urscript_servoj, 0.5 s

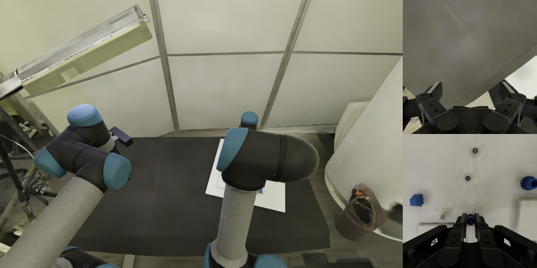R joints -197 -66 108 -133 -90 1, 580 -289 47, 1 0 -100, -31 -95 0, 12. L joints -204 -117 115 -90 -90 17, 331 247 320, 2 -2 -100, -66 -75 0, 85. Camera -113 -48 970, 69 -2 -72, -5 -100 -2
servoj([-3.4419, -1.1441, 1.8921, -2.3239, -1.5736, 0.0194]) # right
rq_move(219) # right
servoj([-3.5615, -2.0448, 2.0098, -1.5622, -1.5786, 0.3049]) # left
rq_move(0) # left

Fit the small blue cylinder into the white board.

servoj([-3.3601, -1.1345, 1.8379, -2.2776, -1.5742, 0.1012]) # right
rq_move(255) # right
